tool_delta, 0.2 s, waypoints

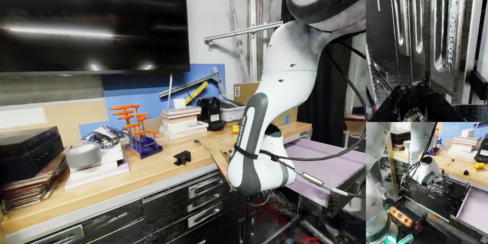R 155 403 595, -24 79 56, -35 -61 71, 54. Camera 657, -2 23 97, 100 7 0

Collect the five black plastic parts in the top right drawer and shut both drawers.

R498468496512500500499
